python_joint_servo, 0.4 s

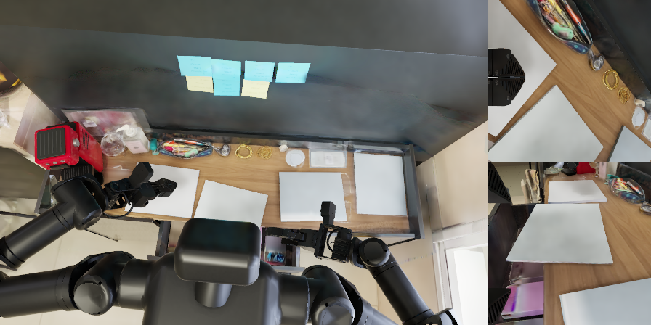R joints 57 -57 -24 -133 -119 48 -10, 181 -147 71, 13 79 -60, -9 -60 -80, 100. L joints 59 75 41 -144 60 43 -8, 318 205 100, 39 -47 -79, -77 -64 0, 0. Camera 19 -48 1214, 34 1 -94, 8 -100 2
right.servo_j([0.988, -0.994, -0.424, -2.320, -2.082, 0.843, -0.172])
right.gripper.move(0.100)
left.servo_j([1.029, 1.312, 0.707, -2.510, 1.055, 0.755, -0.145])
left.gripper.move(0.000)

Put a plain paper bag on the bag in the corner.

right.servo_j([0.937, -1.000, -0.335, -2.271, -2.013, 0.825, -0.121])
right.gripper.move(0.048)
